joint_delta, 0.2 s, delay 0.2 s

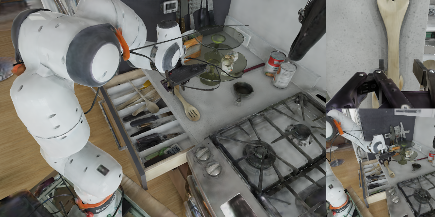R joints 6 -1 1 -137 -9 145 -51, 531 44 64, 16 -8 -98, -88 43 -18, 45. Camera -89 -359 779, 52 41 -75, 62 -78 0

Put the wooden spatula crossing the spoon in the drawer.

R485531483505532509442500
